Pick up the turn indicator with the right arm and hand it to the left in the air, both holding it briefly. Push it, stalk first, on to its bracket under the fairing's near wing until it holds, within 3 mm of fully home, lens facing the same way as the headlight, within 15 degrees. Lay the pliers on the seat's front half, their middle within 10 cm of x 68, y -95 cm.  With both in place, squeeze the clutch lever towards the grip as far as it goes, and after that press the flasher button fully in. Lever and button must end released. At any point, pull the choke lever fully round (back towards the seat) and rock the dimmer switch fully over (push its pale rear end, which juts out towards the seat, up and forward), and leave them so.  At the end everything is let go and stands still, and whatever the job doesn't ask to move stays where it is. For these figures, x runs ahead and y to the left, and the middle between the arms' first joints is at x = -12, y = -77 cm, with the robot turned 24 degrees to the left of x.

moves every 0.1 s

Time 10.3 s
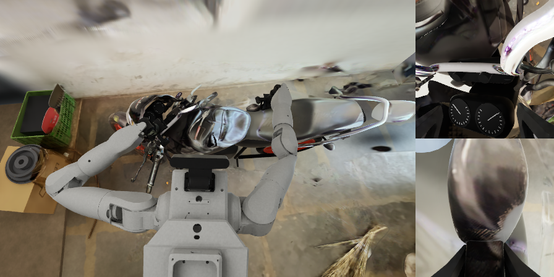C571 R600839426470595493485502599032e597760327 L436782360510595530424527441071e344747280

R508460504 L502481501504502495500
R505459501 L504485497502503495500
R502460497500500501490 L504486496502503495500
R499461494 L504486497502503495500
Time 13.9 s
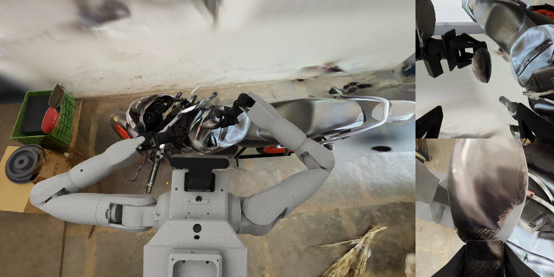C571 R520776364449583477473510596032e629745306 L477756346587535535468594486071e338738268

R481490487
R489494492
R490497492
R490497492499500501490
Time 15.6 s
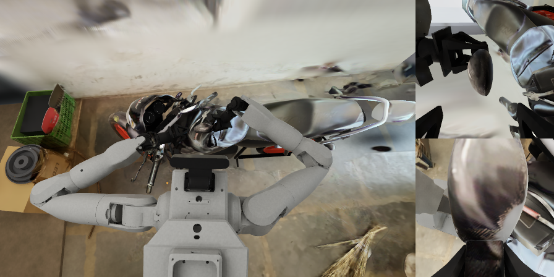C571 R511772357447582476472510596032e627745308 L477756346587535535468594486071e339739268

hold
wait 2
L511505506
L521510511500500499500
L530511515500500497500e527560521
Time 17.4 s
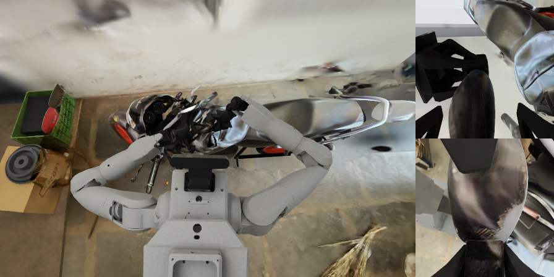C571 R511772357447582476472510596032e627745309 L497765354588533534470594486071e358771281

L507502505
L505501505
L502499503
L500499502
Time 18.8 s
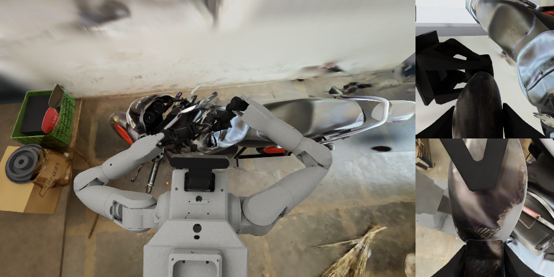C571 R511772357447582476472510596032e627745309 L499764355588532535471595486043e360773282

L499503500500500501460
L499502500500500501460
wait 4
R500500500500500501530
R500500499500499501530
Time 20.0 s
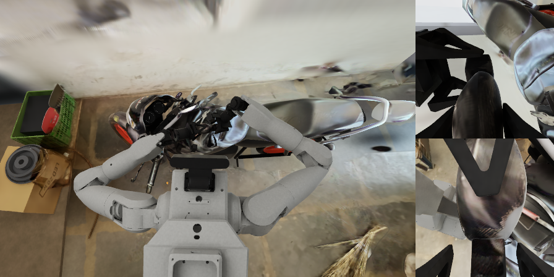C571 R511771357447581476472509596061e627745309 L498766355587534535469594486043e360773283

L501498500
R510482505
R520464509
R527448516
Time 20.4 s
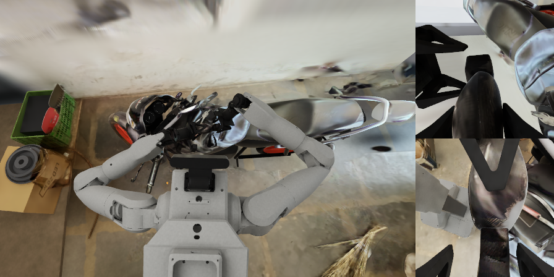C571 R515763358447581474471511595061e628742309 L498766355588534535469594486043e360773283

R530444520
R518467512
R507488505
R501502499
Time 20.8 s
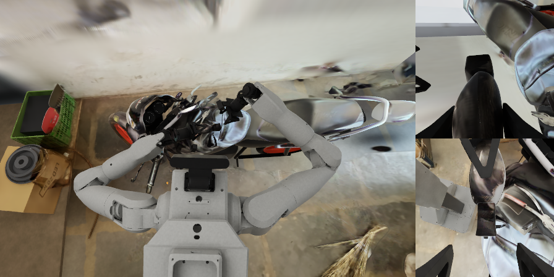C571 R522751362447582477472509596061e631735308 L498766355588534535469594486043e360773283

R500503499
hold
hold
hold
R500501499500500501473 L486496496497498498490
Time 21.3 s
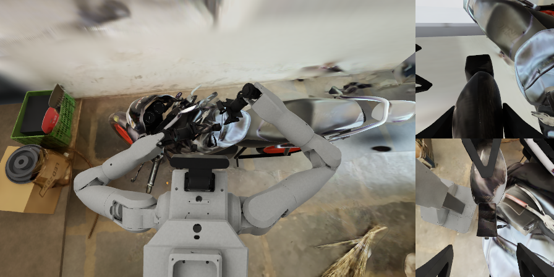C571 R521752362447581476472509596055e631735308 L498765355588533535471594485043e358771281

R500500499500500501473 L473492492495496496490
R500501500500500500485 L464494490495495496490
Re503489501 L464500488493495497490
Re504486500 L466500488493495498490
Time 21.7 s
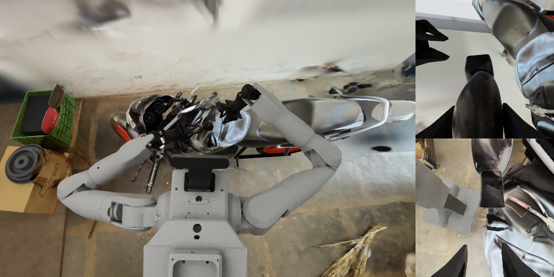C571 R521753361447581475471510595033e631735308 L487760353589528537479595478043e349762274

R501495502 L478501492496497500490
R501495503 L480501493496497500490
R500502499 L486498495497498498490
R500504498 L478497492496497498490
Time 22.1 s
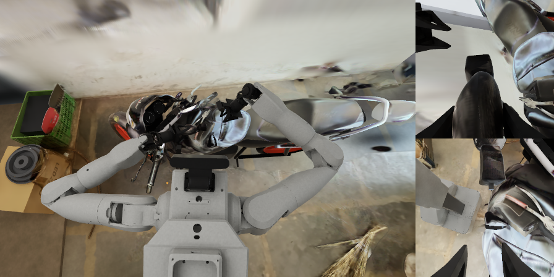C571 R521752362447581476472509595033e632732308 L478758351588527540483595472043e341747267

Re503489500 L470498490494496498490
Re503487500 L464495488493496497490e476406481
R501496502 L459494486493495497490e480382484
R500497502 L454491486492494496490e487366485
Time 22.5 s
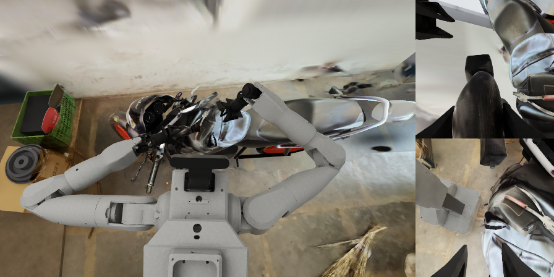C571 R521751362447581477472509596033e632730308 L471758349587527541487593466043e336731263

R499503499 L448487485491493494490e496354483
R496508498502496498500 L442488482489493494490e505347480
R494509498505493496500 L436486482488491493490e513346476
R492508499506491495500e493488512 L430483482488490492490e521347471
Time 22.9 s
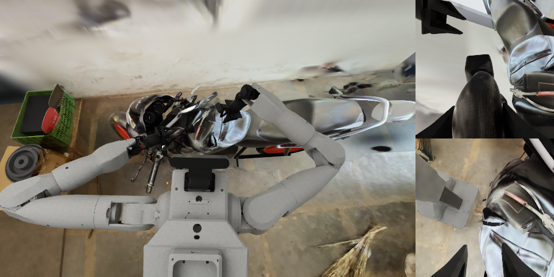C571 R521755362451584477467507594033e632729309 L463756346587525542492592461043e334707260

R489507497506490495500e492487514 L425479482487488492490e528351466
R493501500505495497500 L433480486489489493490e527373469
R493500500505495497500 L429478486489488492490e532379465
R493507499505493495500 L425477485489486492490e536387461
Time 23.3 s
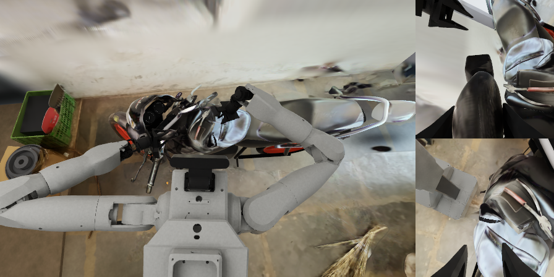C571 R519757362458588479460502591033e629726313 L453754342587524543498588453043e336685256

R491510498506491494500 L422481485488485492490e538396459
R488509496506490495500 L420483485487484493490e539407459
R490508498507490495500 L420489486487482494490e538419461
R491508498506491495500e491486512 L421494487487481495490e536431465
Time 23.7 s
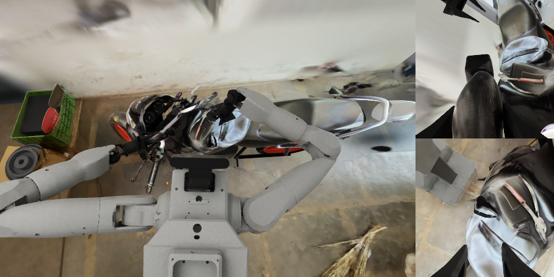C571 R516762362468593482449498586033e626725317 L437752339584525549509582443043e343666248

R491508498506491495500e491485512 L426501489487480496490e531445471
R490505500507491495500 L433507490487481498490e526458478
R489504501508491495500 L446512492489484500490e519472486
R490509498507490495500 L460513493491489501490
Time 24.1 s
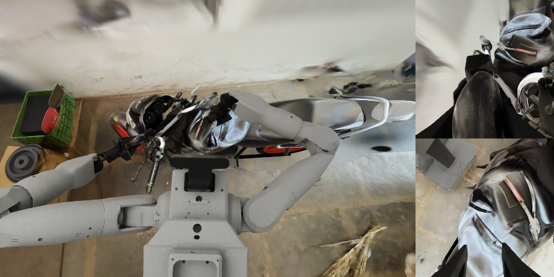C571 R513765362476596488439495579033e623721321 L414756336571532563525572435043e351652241

R490511497506490495500 L468513494492491499490
R491510498506491494500e488487512 L468515492491490499490
R490510499506491494500e487487513 L465517492491489500490e505493495
R488508501507491495500 L466515492491490500490e504496493
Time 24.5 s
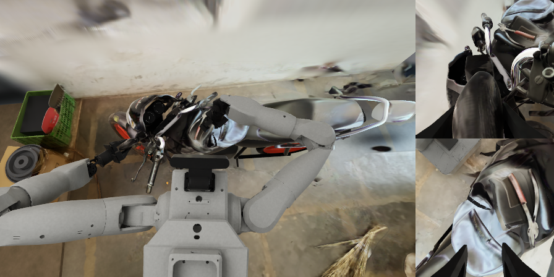C571 R510770361486599493429495570033e618719326 L402762333562539568536563431043e353648241

R486511503507491495500 L466514493491490500490
R487516501506491495500 L467512495492490500490
R486518501506491495500 L466514493491490500490
R487517503506492496500 L466517490490490499490e501500496
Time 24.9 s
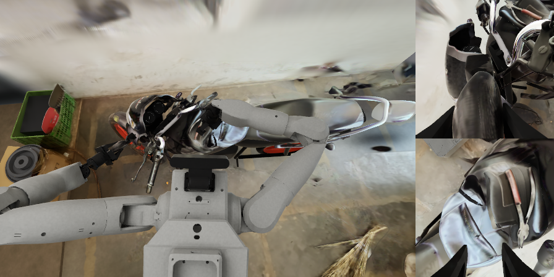C571 R506775363492600500422494562033e614719330 L390766333553545571546556431043e355646241

R487517504505493496500 L467518492491490499490e497505493
R487517505504493496500e483513510 L468517496493490499490
R487518506504494497500e483517509 L472521499493492497490
R487522502502495497500 L475527496491493496490
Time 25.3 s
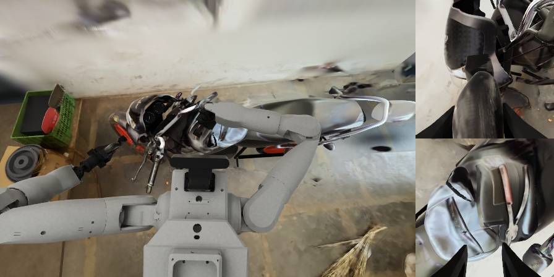C571 R501782366497600508416493554033e607722334 L376774331544554572557545432043e353649241

R489524501502495496500 L479532497492494495490e484523502
R488519504503494497500 L482534499492495495490e481530498
R487518505503494497500e484516506 L486534503494496494490
R488519505503495497500e484520505 L488532506495497494490
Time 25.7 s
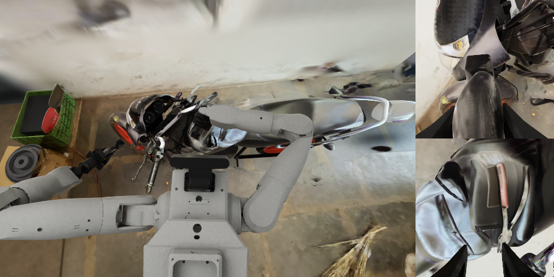C571 R497789369501599513412495547033e601726337 L369787331542558569565534432043e346659243

R488523501502495497500 L489534503495498493490
R488523501502495496500 L489537501494498493490e483535504
R488520505503495497500 L489537502494498493490e484537502
R487519506503495497500e485519503 L489535504494497494490
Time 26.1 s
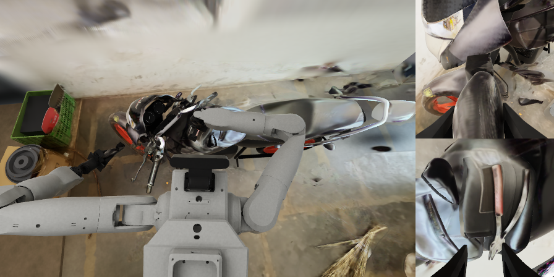C571 R493796371505598518409497541033e596731339 L364801332545560566570522432043e340671245

R490519505503495497500e487523501 L489534505495497494490
R491525502501496497500 L489535504494498494490
R492525502501496497500 L488537502494498494490
R492521507502496498500 L490537502494497493490
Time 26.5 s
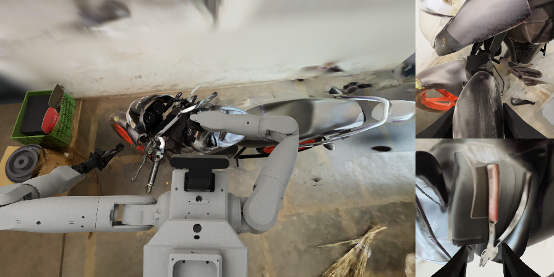C571 R490805373508597521407499536033e591738340 L359813335547561563574511434043e336684248

R493519508502496498500e490521498 L490537502494497493490
R495520508502497498500e492525495 L490536503494498494490
R500526504 L491536504496498493490
R503526504 L493536504499498493490
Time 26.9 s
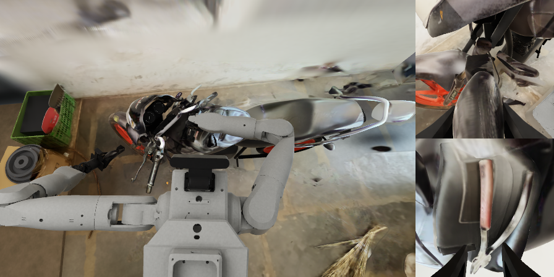C571 R489812377508597524406500533033e589745339 L354826337550561561577500436043e334698251

R502513505 L496537505503499493490
R500504503e499512495 L500538506506499492490
Re499513495 L504538508509499491490
R499505496 L509536510512500491490
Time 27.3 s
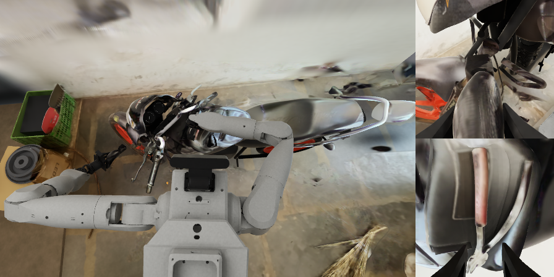C571 R489812380508597525406499534033e588748337 L353839341555548568578499438043e333716253

R502508494 L509523506508501494490
R501503497 L512516509507501496490
L512508513509501497490
R499498501 L508508515509500497490
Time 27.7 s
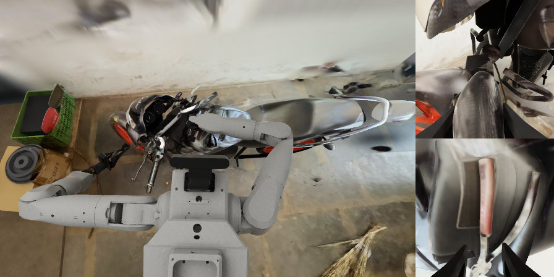C571 R489814378508597524406500533033e588749337 L356846344557537573578501438043e335729254

L513506513505501497490
Re500506497 L512504511
Re500506497 L508502509
R500502499 L505500508
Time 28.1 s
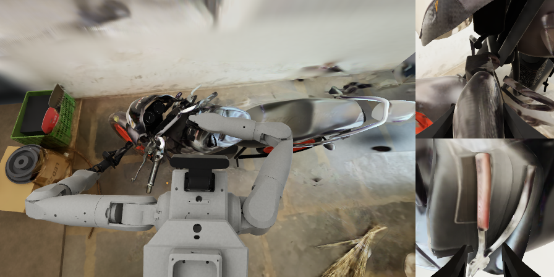C571 R489813379508597524406500533033e588750337 L360847348558533574578501438043e336734255

R501504498 L505501507
L505501506
L505501505
L505501505
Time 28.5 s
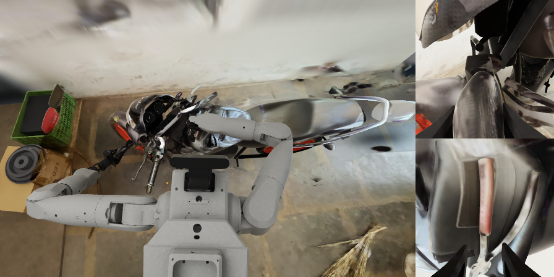C571 R489814378508597524406500533033e588750337 L361848350558533574578501438043e336735256

L505501505
L504500504
L503500502
hold
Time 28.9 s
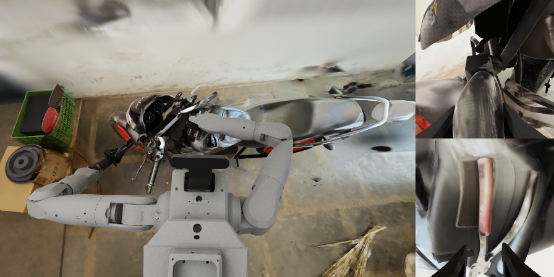C571 R489814378508597524406500533033e588751336 L362848351558533574578501438043e336736256

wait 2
L502498502502502500490
L502496505504504500490
L502496506504503499490
L502498506
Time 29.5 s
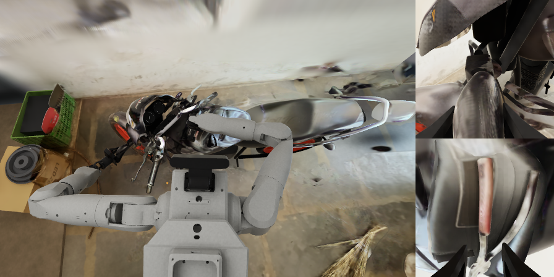C571 R489814378508597524406500533033e588751336 L363847353561531573576503435043e337737256

L504500504
L504501504
L505501506
L504500506
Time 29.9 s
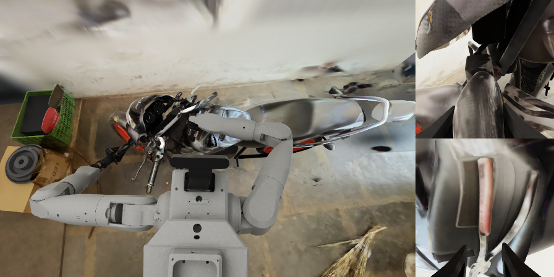C571 R489814378508597524406500533033e588751336 L364847355561530573576503435043e337739257

L504500506
L504501505
L503501503
L504499504
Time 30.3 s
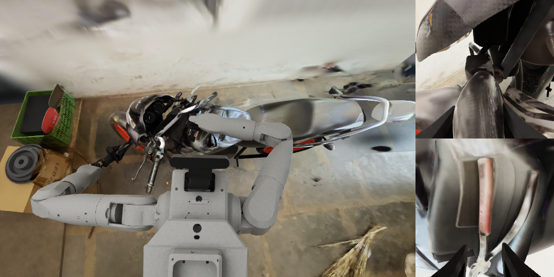C571 R489814378508597524406500533033e588751336 L365847356561530574577503436043e337740257

L504498505
L504498505e501504496
L505497505e501504496
L505497504
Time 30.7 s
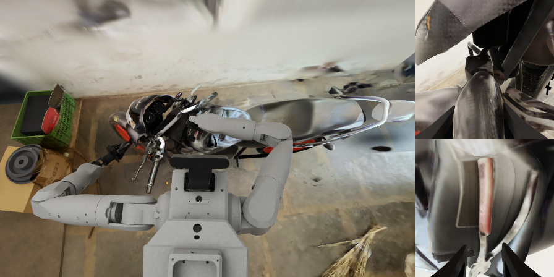C571 R489814378508597524406500533033e588751336 L366847358561531573576504435043e337740257

L505498502
L504498503
L504497503
L504497503
L504497503
L504497503
L504497503
L504498502
L503498502
L505497504
L506496506
L507495508
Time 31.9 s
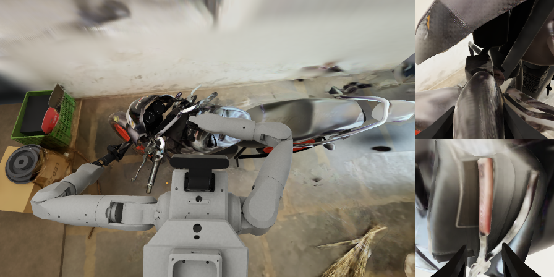C571 R489814378508597524406500533033e588751336 L366847358561531573576504435043e337740257

L508493509
L510492511
L511491513
L512491514
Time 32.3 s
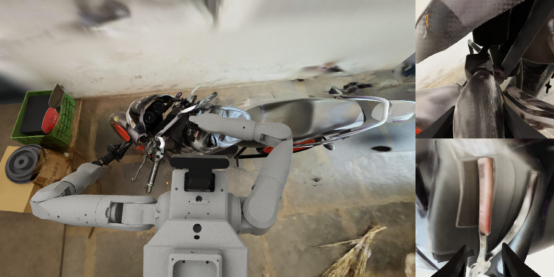C571 R489814378508597524406500533033e588751336 L366847358560533572576503435043e337740257

L512490515503500499490
L514489516503500498490
L514487517504501498490
L514486517504501497490
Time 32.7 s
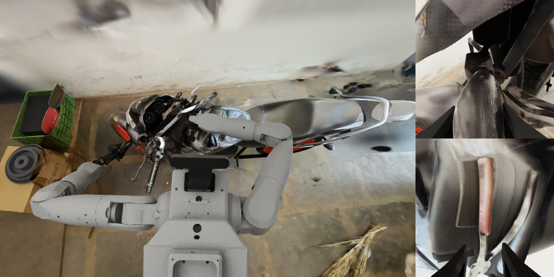C571 R489814378508597524406500533033e588751336 L367848359560535572576503435043e337740257

L516485519504501497490
L517483521505501497490
L518481522505501497490
L519481523506500497490e502508500
